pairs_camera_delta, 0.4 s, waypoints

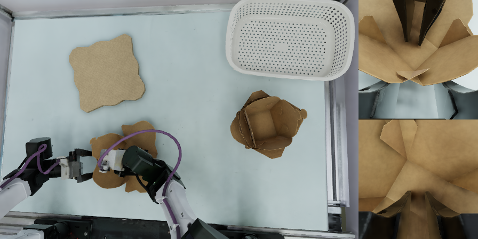R -168 131 872, -71 -7 70, 16 -98 7, 23. L -248 143 861, 98 -8 19, 11 98 -15, 49. Camera 872, -13 -10 -99

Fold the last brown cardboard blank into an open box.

R: position x=+3 y=+3 z=-16 rotation rx=-1.1 ry=+1.9 rz=+0.2 grip=-1 | L: position x=+13 y=-8 z=-21 rotation rx=+1.4 ry=+1.6 rz=-0.8 grip=-9
